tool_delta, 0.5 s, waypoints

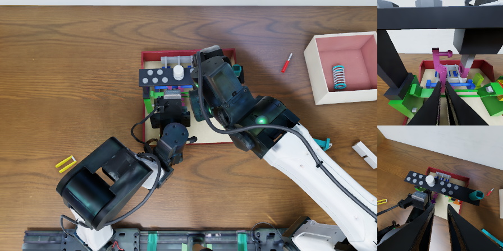R 38 624 301, -24 72 65, 94 0 35, 24. L -46 784 359, -5 15 99, 100 0 5, 9. Camera 900, 0 95 32, 100 0 0

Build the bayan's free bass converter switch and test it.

R500500500500500500499 L496501497500499500491
